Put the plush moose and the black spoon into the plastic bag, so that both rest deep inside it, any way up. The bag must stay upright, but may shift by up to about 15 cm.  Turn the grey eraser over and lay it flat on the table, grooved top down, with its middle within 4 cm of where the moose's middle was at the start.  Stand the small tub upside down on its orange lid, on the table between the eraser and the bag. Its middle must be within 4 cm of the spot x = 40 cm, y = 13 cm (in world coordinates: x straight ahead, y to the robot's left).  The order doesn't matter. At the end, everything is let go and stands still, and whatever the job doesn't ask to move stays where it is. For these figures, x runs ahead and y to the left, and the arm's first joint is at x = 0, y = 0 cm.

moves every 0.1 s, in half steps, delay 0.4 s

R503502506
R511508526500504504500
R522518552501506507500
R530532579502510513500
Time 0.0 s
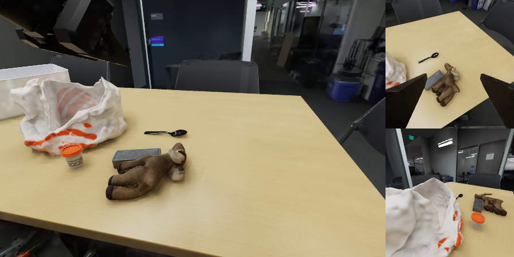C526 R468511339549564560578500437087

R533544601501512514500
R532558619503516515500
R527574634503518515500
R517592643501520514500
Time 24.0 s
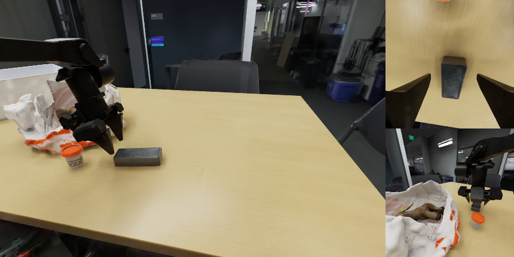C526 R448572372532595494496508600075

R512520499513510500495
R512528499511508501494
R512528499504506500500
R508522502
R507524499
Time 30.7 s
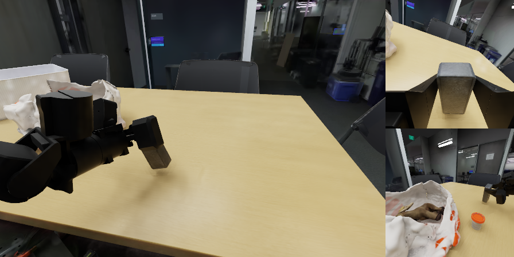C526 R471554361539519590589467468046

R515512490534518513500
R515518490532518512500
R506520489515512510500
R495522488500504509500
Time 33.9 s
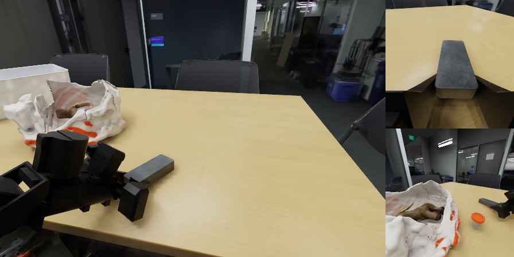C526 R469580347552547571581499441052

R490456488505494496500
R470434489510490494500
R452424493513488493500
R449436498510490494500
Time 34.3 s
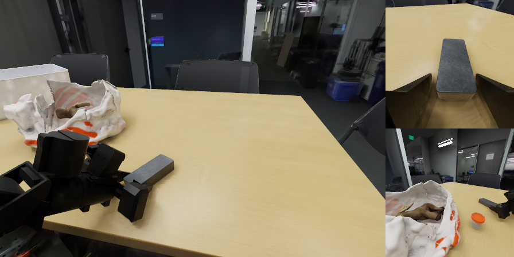C526 R468580347552547571581499441071

R457454500506494497500
R477476501
R493490501
hold
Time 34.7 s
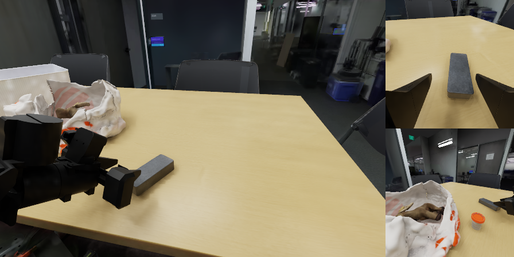C526 R462567346549541577585499447071

hold
hold
hold
hold
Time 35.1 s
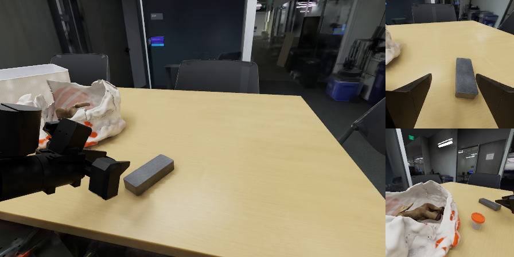C526 R458563346548539579586499448071

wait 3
R491502509501496498500
R466504525504486497500
R434510544507474495500
R403512555512466495500
R382514553514460496500
R376514543514460496500
R382512531513462498500
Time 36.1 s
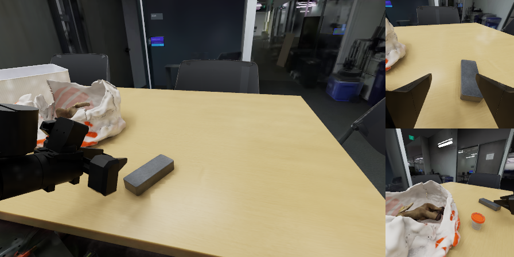C526 R452563351542535584590499456071

R401508516510470498500
R438506506505482498500
R475504500501492498500
R497502501
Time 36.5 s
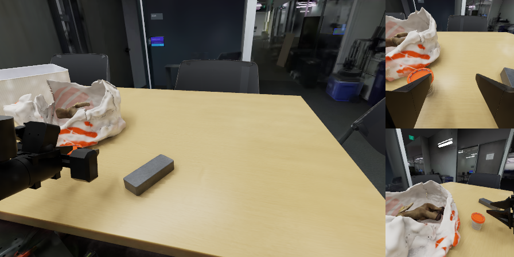C526 R431565359520527594598499479071

hold
hold
hold
hold
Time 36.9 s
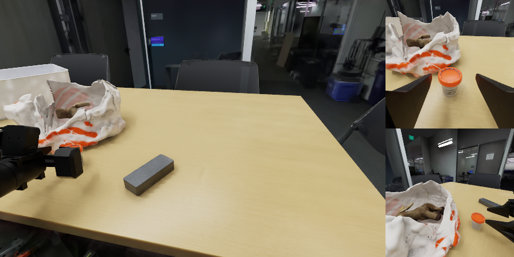C526 R420566361509523597600499491071

R498514504502500501500
R495522509506500501500
R494526511509498500500
R496518507
R497518510503500499495
R497522514503500499495
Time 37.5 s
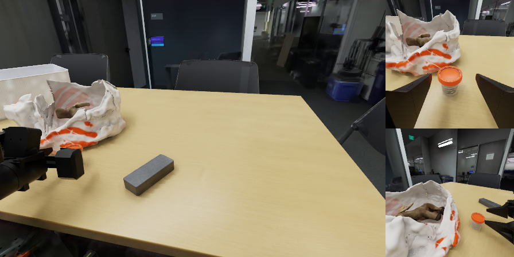C526 R420568362509522597600499491071

R495522518506498501500
R498516512
R499512515
R501512523
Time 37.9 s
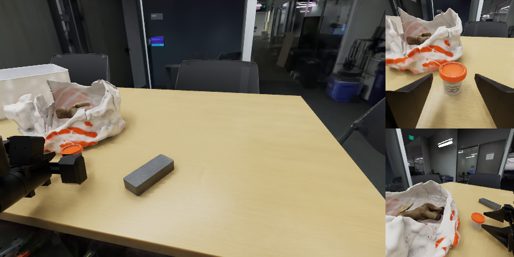C526 R419572364508519598600499492066

R502514526
R501510516
R501502507501500498495
R499500502500500500495
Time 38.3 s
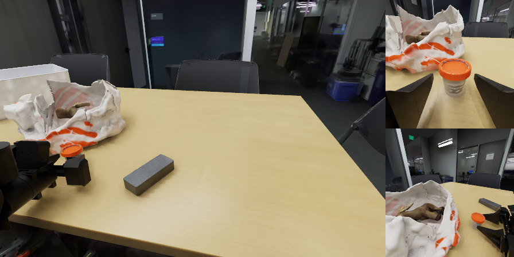C526 R419575367508516598600499492066

R502498501500500500490
R500500500500500500490
R500500500500500500490
R500500500500500500490
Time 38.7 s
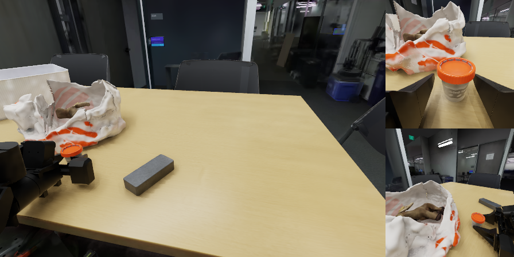C526 R419577370508516598600499492061

R501498498500500500495
R500498500500500500490
R513480505493502501495
R529462509488504501490
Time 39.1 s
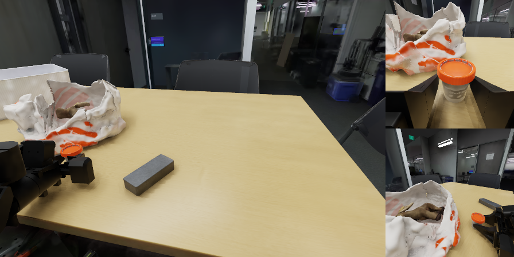C526 R419577370508516598600499492044

R548450516484510509490
R556442518484512517495
R558444519487514525490
R559452517490516528495
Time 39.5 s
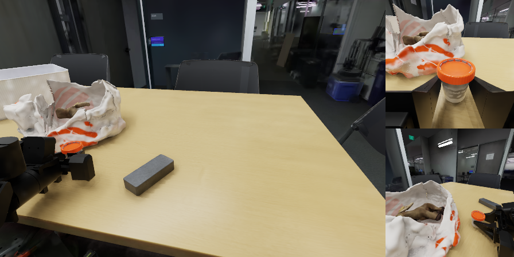C526 R420574370509519598600500491039

R558452519492516532495
R558452519492516532495
R556452518490516531505
R554454517490516531500
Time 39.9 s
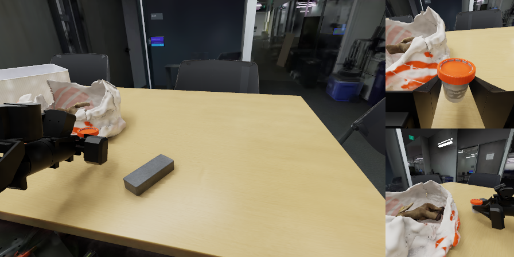C526 R431564374514531594598510482038

R543464513494512524500
R533474511495508518500
R516488504497504510500
R505492503
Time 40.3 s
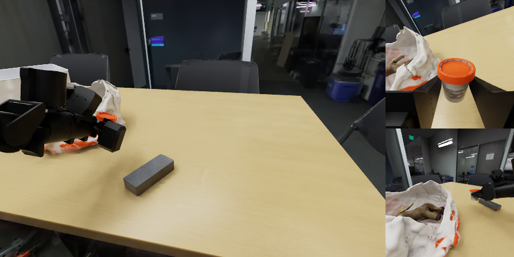C526 R443556378518540590590530469038

R500498500
hold
hold
hold
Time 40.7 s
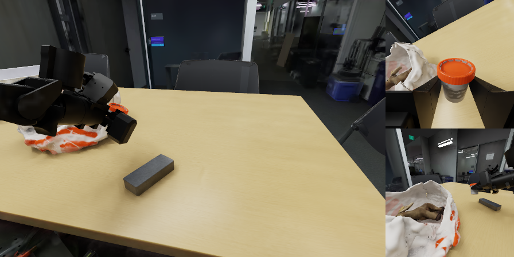C526 R449552380518545588585538463038

R500498500507516533509
R497500501514532568500
R500502500517540588500
R500500500517540588509
R501500498518540586500
R500500500518540586500
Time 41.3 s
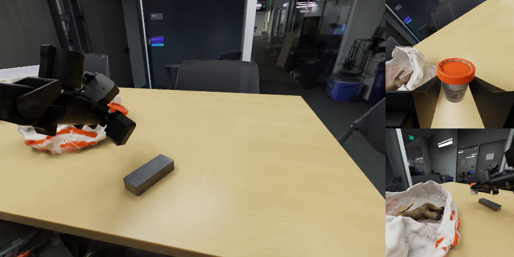C526 R448552380518544588570557457039

R500502500517540588500
R502500501516540585500
R500500500515540587500
R500500500518540586500
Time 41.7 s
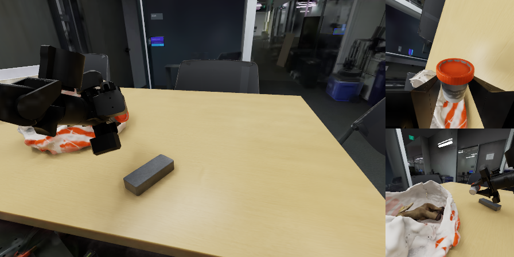C526 R448552380518544588519586453040

R500512500513530566500
R500522500507518542500
R502528501502514530500
R503528499503516533500
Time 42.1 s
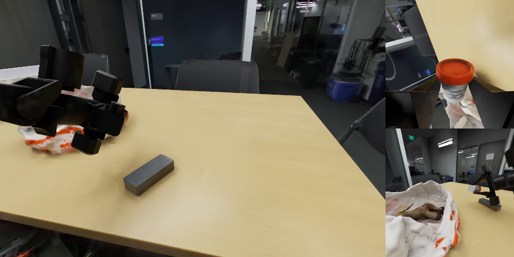C526 R448552380518544588447580471040

R500526500505516534500
R502528501504516531500
R502528501504516531500
R500530500504516531500
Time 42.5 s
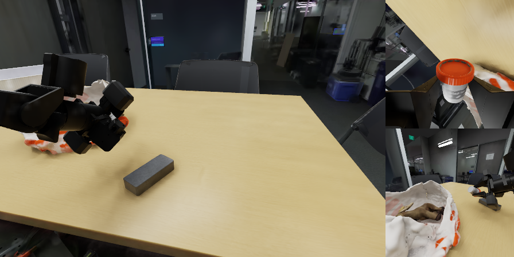C526 R448555380518545587427566481040

R500530500504516531500
R500528500503514533500
R500528500503516533500
R500528500504516531500
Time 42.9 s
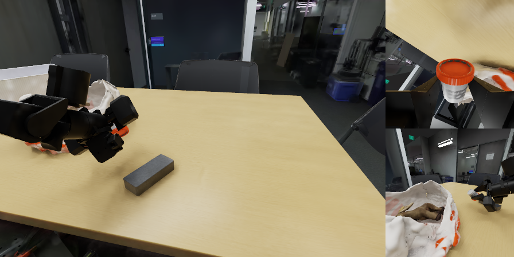C526 R448561380518547587411546494040

R497530501504516531500
R500528500504516531500
R503530499504516531500
R502528501504516531500
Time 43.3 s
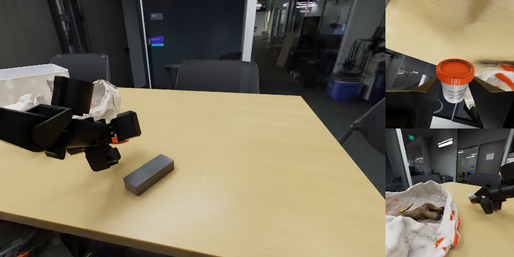C526 R448567380517548586403525505040

R502528501501510519500
R500528500498504508500
R499524493492500503500
R498522487486500501500
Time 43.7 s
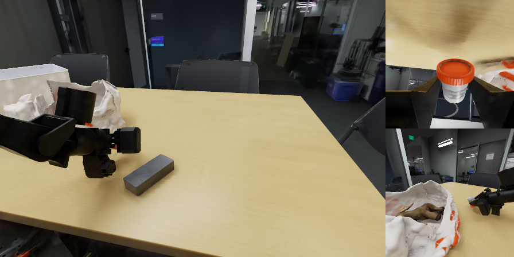C526 R448571379518549585402507516040

R498518483486500501500
R497520480485500503500
R496524478485500503500
R496522478486502501500
